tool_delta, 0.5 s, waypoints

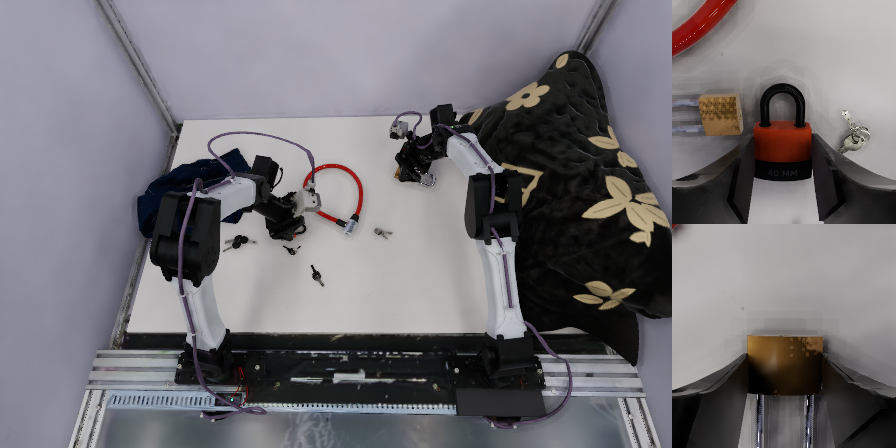R 162 946 722, -64 72 28, 42 1 91, 57. L -165 947 531, 49 87 8, 18 -1 -98, 42. Camera 965, -4 87 50, 100 4 0

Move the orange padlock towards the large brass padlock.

R524479459515498493459 L524503461510498481458
